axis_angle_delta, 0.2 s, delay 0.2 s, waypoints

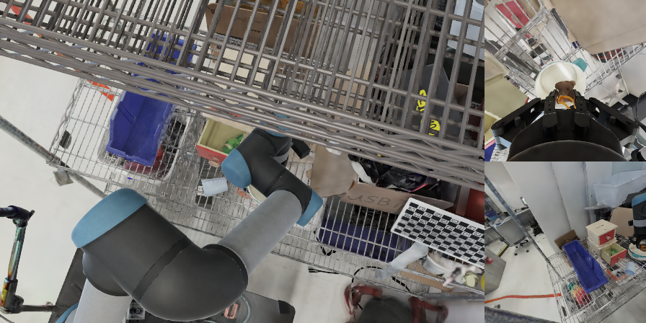R 550 -118 83, -24 -6 -97, -58 -79 20, 34. Camera 241 -146 1362, 25 9 -96, 32 -95 0

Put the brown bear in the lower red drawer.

position: 2.8 6.8 5.5; rotation: 0.24 -0.53 0.82 29.8; gripper: 0.0
